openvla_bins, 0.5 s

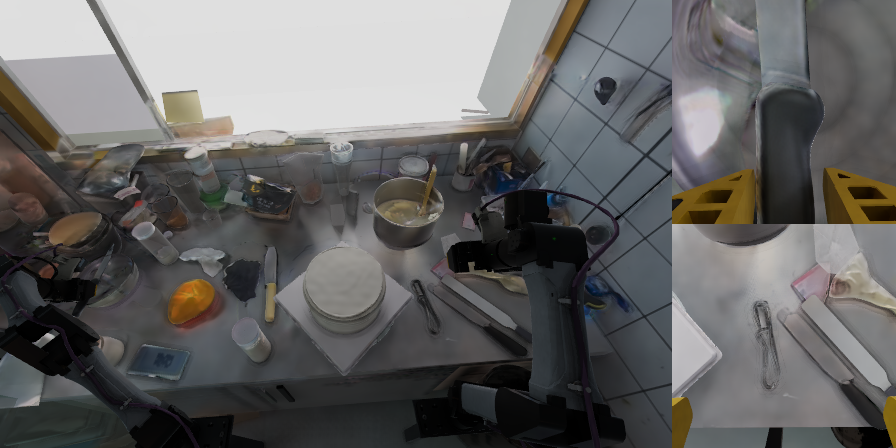R 328 82 659, -1 22 98, 100 -5 2, 93. L -782 212 884, 3 28 96, 100 -8 0, 30. Camera 880, -3 -65 -76

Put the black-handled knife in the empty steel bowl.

128 128 128 128 128 128 255 128 128 128 127 127 127 128
